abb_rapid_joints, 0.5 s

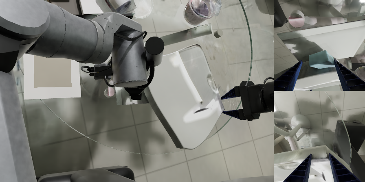R joints 6 -55 -7 -105 -68 85 1, 233 -385 66, 3 17 -99, -100 -6 -4, 44. L joints -83 30 -99 -90 72 33 -84, 329 -82 51, 8 -39 -92, 99 -6 11, 80. Camera 147 195 720, 19 -37 -91, -8 -93 36
T_ROB_R: MoveAbsJ [6.1,-55.3,-7.2,-105.0,-68.3,85.3,1.2], vmax, fine, tool0;
T_ROB_R: g_MoveTo 43.5;
T_ROB_L: MoveAbsJ [-83.3,30.4,-99.4,-90.3,71.8,32.9,-83.8], vmax, fine, tool0;
T_ROB_L: g_MoveTo 79.7;

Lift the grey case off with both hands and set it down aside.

T_ROB_R: MoveAbsJ [4.5,-58.2,-10.6,-90.9,-73.9,86.5,-19.7], vmax, fine, tool0;
T_ROB_R: g_MoveTo 41.1;
T_ROB_L: MoveAbsJ [-73.7,23.7,-93.0,-98.9,43.0,40.2,-113.4], vmax, fine, tool0;
T_ROB_L: g_MoveTo 76.1;
